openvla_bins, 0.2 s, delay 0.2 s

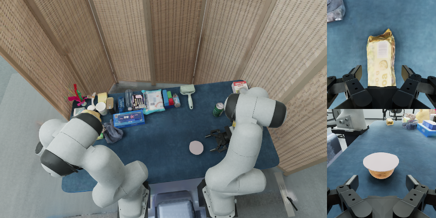R 291 225 1244, -89 38 26, -22 -85 49, 85. L -482 316 1210, 37 40 84, 19 85 -49, 72. Camera 1253, -3 -50 -87

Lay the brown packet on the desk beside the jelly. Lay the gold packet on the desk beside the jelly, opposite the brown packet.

148 125 122 136 128 106 255 128 128 128 128 128 128 217
